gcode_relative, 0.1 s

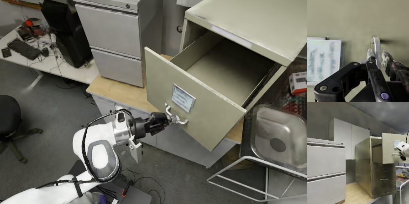R 407 -298 536, 67 -74 -8, -7 4 -100, 10. Camera 97 -355 1103, 51 24 -83, 42 -91 0

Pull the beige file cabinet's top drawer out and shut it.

G91 G1 X12.3 Y-4.0 Z-0.2 A0.0 B-0.2 C0.1 S0.0
